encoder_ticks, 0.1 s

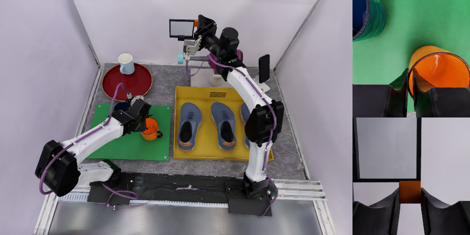R joints 22 118 112 14 -22 -95, 571 -27 430, 70 71 14, -19 0 98, 30. L joints -30 68 43 -36 -21 -33, 242 209 94, 56 7 -82, 14 -99 1, 6. Camera -165 19 903, 50 2 -86, 7 -100 2
2299,3392,3327,2204,1800,967,30,1701,2819,2532,1635,1812,1669,6

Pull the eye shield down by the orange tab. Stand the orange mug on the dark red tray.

2300,3376,3290,2227,1794,961,19,1698,2807,2592,1560,1802,1663,0
